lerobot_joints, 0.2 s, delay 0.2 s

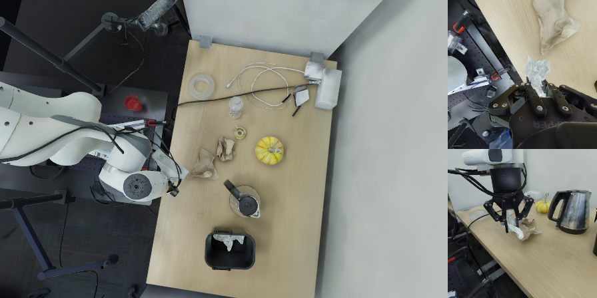R joints -11 -28 -19 -165 -13 138 102, 298 -156 121, 1 0 -100, 86 -52 1, 29. Camera 515 -94 1058, -1 11 -99, 99 11 1
{"j1.pos": -11.2, "j2.pos": -28.4, "j3.pos": -18.7, "j4.pos": -165.1, "j5.pos": -12.7, "j6.pos": 138.2, "j7.pos": 101.7, "grip.pos": 33}

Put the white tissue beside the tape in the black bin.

{"j1.pos": -6.5, "j2.pos": -16.9, "j3.pos": -23.9, "j4.pos": -146.7, "j5.pos": -9.0, "j6.pos": 131.9, "j7.pos": 82.8, "grip.pos": 0}
